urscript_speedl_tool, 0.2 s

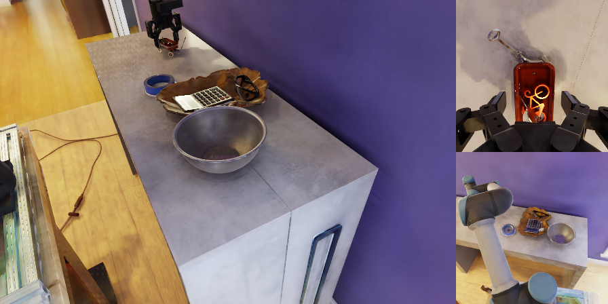R -257 400 1153, 0 100 -1, -75 0 -67, 72. Camera 440, -4 64 77, 100 6 0

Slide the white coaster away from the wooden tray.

speedl(in_tool([0.001, 0.002, -0.095, 0.00, 0.00, 0.00]), a=5)
rq_move(39)
